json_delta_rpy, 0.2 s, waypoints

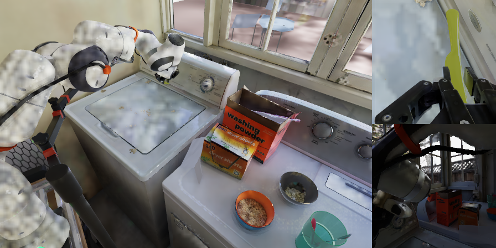R 707 454 94, 8 54 -84, 99 -14 0, 22. Camera 235 -459 685, 41 62 -67, 83 -56 0

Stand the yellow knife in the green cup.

{"arm": {"position": {"x": -16.9, "y": -97.0, "z": 40.0}, "rotation": {"roll": -5.0, "pitch": -0.6, "yaw": 3.1}, "grip": 0.00}}
